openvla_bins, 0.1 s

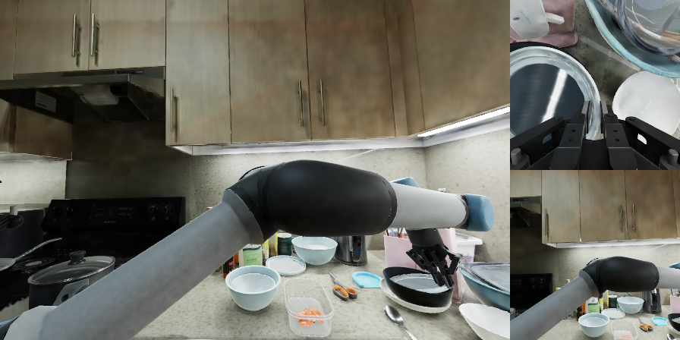R 544 317 533, 29 94 -17, 37 -28 -89, 12. Camera 398, -3 -100 7

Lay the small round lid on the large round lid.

127 121 128 132 129 132 0
